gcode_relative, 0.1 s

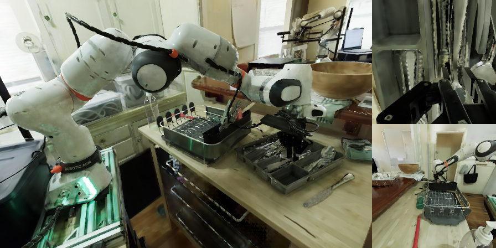R 734 -245 34, -1 -12 -99, 2 99 -12, 22. Camera 178 -643 496, 30 85 -43, 92 -38 -11

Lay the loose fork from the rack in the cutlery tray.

G91 G1 X0.4 Y0.1 Z0.0 A0.0 B0.0 C0.0 S21.6
